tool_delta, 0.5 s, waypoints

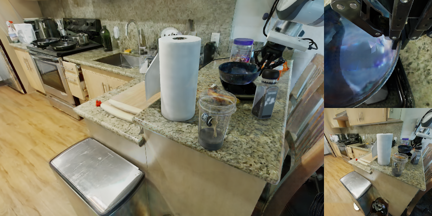R 434 278 744, -23 97 10, 89 25 -39, 7. Camera 378, -1 52 85, 100 2 0

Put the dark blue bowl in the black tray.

R500505520501500500493
